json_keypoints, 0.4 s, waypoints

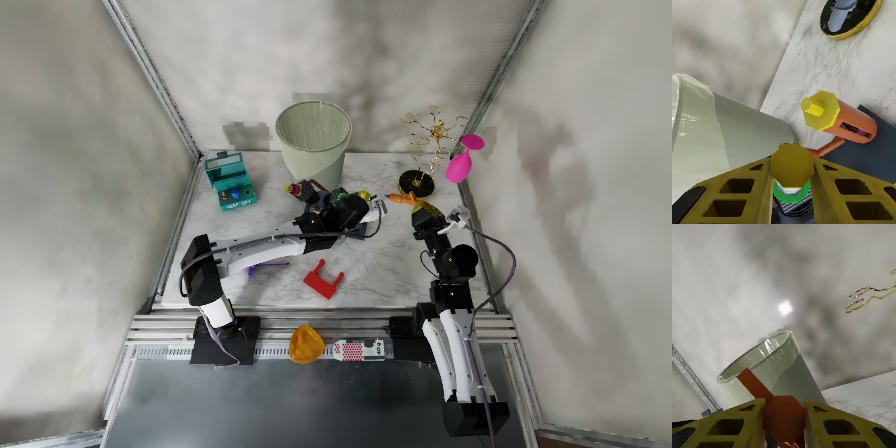R 256 -257 336, 95 27 18, 33 -79 -51, 18. L 306 -95 276, 82 -38 -44, -57 -41 -71, 18. Camera -172 -11 952, 51 -2 -86, 0 -100 2
{"right": {"points": [142.1, -289.0, 313.8, 249.4, -241.9, 345.6, 261.7, -271.7, 326.2]}, "left": {"points": [208.0, -49.6, 328.2, 295.2, -102.5, 262.3, 316.8, -87.0, 289.3]}}

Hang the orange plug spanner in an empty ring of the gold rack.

{"right": {"points": [142.2, -288.8, 313.8, 252.3, -248.8, 341.6, 258.9, -264.6, 331.3]}, "left": {"points": [211.3, -47.0, 325.3, 303.8, -95.2, 265.1, 315.2, -86.9, 279.3]}}
